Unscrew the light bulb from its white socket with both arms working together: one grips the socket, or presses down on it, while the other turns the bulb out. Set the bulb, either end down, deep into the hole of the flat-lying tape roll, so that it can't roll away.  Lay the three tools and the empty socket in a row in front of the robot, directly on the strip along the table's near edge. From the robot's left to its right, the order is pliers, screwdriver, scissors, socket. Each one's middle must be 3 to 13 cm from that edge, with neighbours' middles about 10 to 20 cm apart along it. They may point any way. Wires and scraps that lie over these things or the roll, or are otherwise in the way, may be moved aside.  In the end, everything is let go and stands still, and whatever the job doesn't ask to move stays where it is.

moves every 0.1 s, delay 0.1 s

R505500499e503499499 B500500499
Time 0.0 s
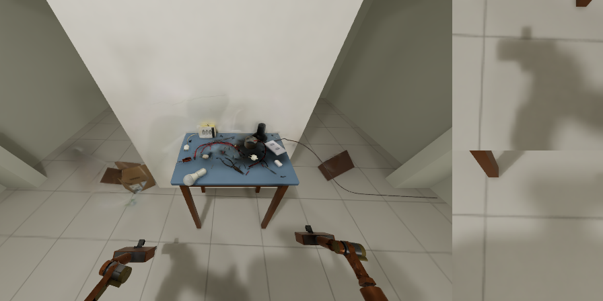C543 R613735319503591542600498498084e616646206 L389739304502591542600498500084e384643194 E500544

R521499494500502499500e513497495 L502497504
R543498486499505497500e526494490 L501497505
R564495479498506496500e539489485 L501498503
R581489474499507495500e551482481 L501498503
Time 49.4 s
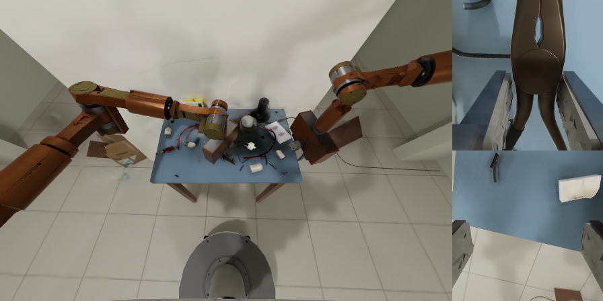C563 R569631318500600501475499597049e647527319 L491644324501600500445500416019e409568328 E500562

L483487499500490500490
L496498501
hold
hold
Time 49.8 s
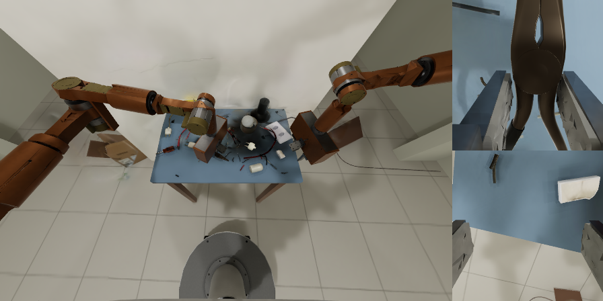C563 R569631318500600501475499597049e647527319 L486641323500600500453500412019e399568329 E500562

hold
L489503500e489504500
L462512499499496500490e461515497
L431522495499491500490e430526491
L411525489499489500490e410529480
L408521483500489500490e408524471
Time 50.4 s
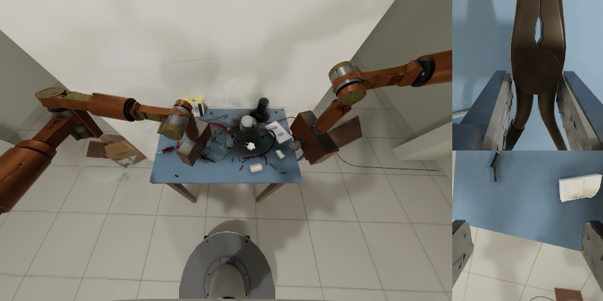C563 R569631318500600501475499597049e646527319 L461648321501600499462500408019e379574325 E500562

L421515481501490501490e422515469
L449508485500493501490e452507478
L480503494e481502490
L496501499
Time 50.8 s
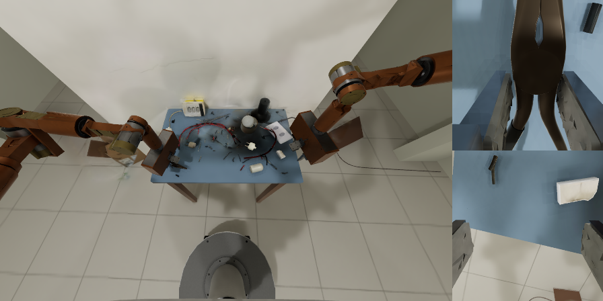C563 R568631318500600501475499597049e646527319 L438652315500600500472500404019e355580317 E500562

hold
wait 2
L501506501
L501512500
L500513499
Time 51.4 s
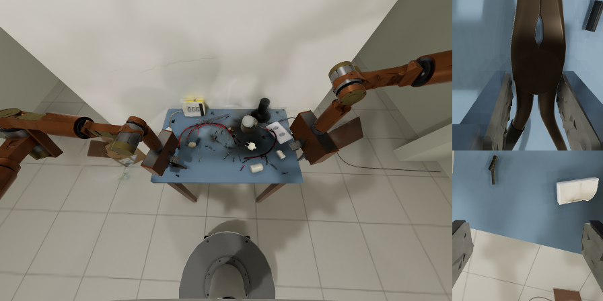C563 R569631318500600501475499597049e647527319 L438654316500600500472500404019e354581316 E500562

L500513500
L500514500e500516493
L500513500e500517492
L500510499
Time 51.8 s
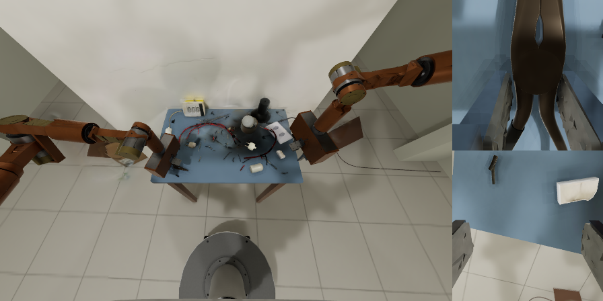C563 R569631318500600501475499597049e647527319 L438660315500600500472500404019e354585314 E500562

L500507499
L500503499
hold
L500500500500501500514
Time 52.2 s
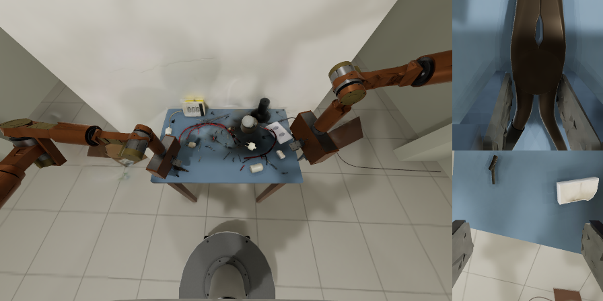C563 R569631318500600501475499597049e647527319 L438661316500600500472500404019e354587313 E500562

L500500500500500500514
L500501500500500500506
hold
hold
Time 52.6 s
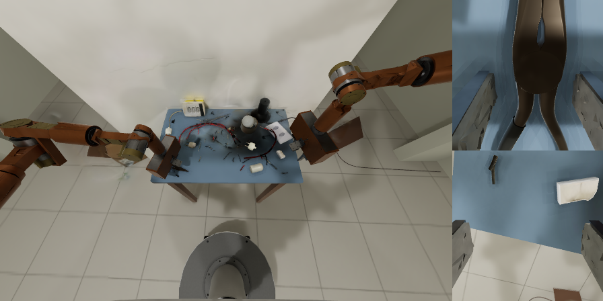C563 R569631318500600501475499597049e647527319 L438661316500600500472500404033e354587313 E500562

hold
L500494500
L500487500
L500480501e501500501
L501475501e502499501
L495473512500491500509
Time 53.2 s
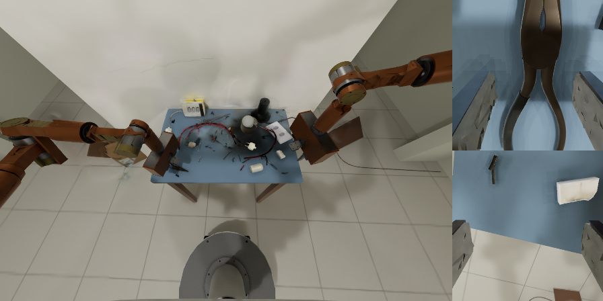C563 R569631318500600501475499597049e647527319 L438653316500600500472500404033e354585314 E500562

L490471523500483500509
L488470528500482500500
L488470527500482500500
L493483516501490500500e497497500
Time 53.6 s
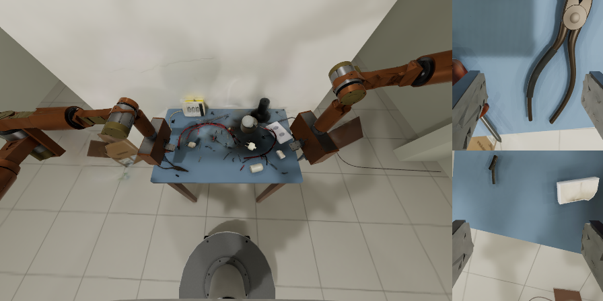C563 R569631318500600501475499597049e647527319 L434640326500600500498500400041e352581315 E500562

L499496504e500504499
hold
hold
L495502512500491500500e497500499
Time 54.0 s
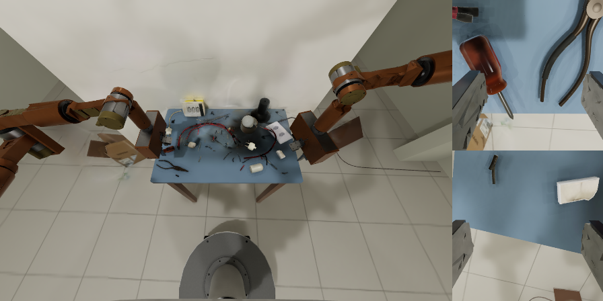C563 R569631318500600501475499597049e647527319 L433639328500600501500501400041e350580315 E500562

L485503535500473500500e492498497
L482502538500471500500e492498497
L490501518500487500500e496499498
L498501503
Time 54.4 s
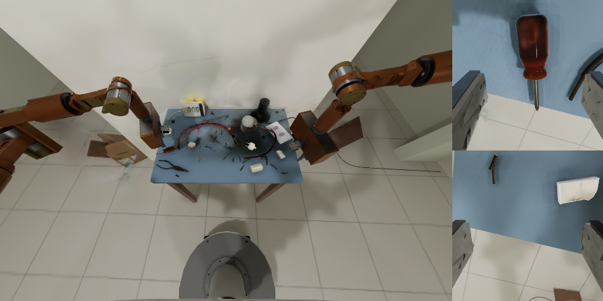C563 R569631318500600501475499597049e647527319 L427640340499600501531501405041e349579314 E500562

hold
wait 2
L501506499
L501512498500499500500
L501514498
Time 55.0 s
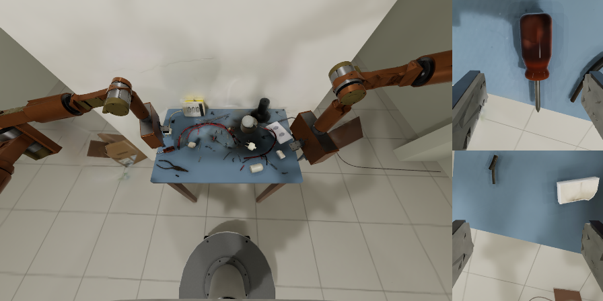C563 R569631318500600501475499597049e647527319 L428642339500600501532501405041e348580314 E500562

L500509499499499500500
L500509499499498500500
L501513499
L501515498500499500500
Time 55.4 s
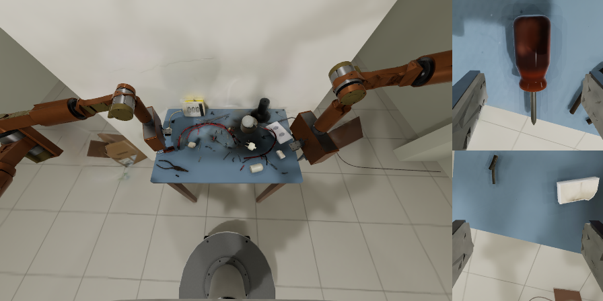C563 R569631318500600501475499597049e647527319 L428647338500600500533500406041e349582313 E500562

L500509498
L500509499
L500513500
L500514500
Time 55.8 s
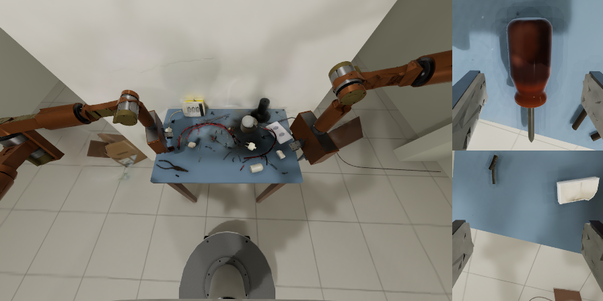C563 R569631318500600501475499597049e647527319 L428651338500600500534500406041e349584312 E500562

L500509500
L500509499
L500513500
L500514500
